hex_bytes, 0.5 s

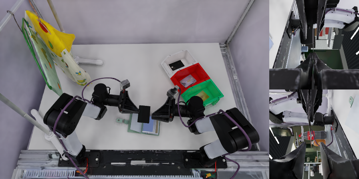R 66 824 311, -99 2 13, 2 100 -3, 29. L -13 819 335, 99 1 -13, 1 -100 0, 0. Camera 972, -3 88 48, 100 3 0

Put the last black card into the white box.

7ED7F98418037F47FAA567FE8087FF800800800FFF
